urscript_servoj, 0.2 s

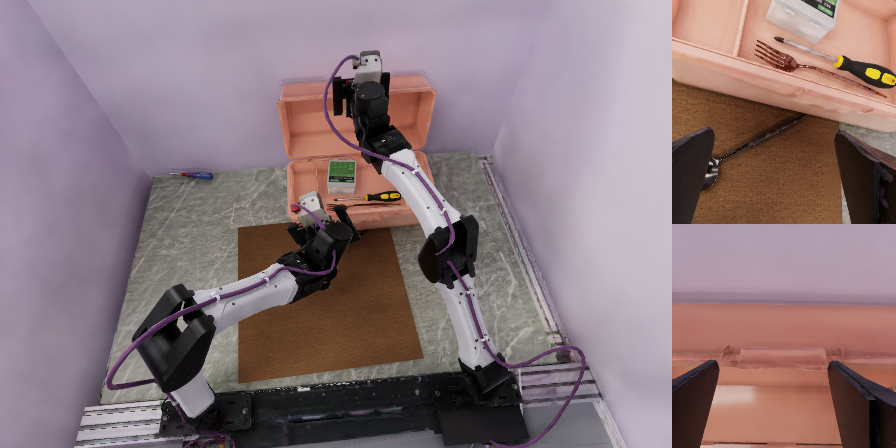R joints 23 138 144 -7 22 0, 654 -96 358, 100 2 -1, 2 -100 1, 77. L joints -51 100 67 4 -44 -46, 375 -6 181, 93 -5 -35, 9 -92 38, 85. Camera -117 5 946, 55 -3 -84, -8 -100 -2
servoj([0.4006, 2.4052, 2.5079, -0.1192, 0.3775, -0.0028]) # right
rq_move(24) # right
servoj([-0.8948, 1.7534, 1.1625, 0.0663, -0.7762, -0.7998]) # left
rq_move(1) # left

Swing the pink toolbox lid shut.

servoj([0.3841, 2.4542, 2.5697, -0.1253, 0.3608, 0.0031]) # right
servoj([-0.8948, 1.7534, 1.1625, 0.0650, -0.7768, -0.7998]) # left
rq_move(0) # left
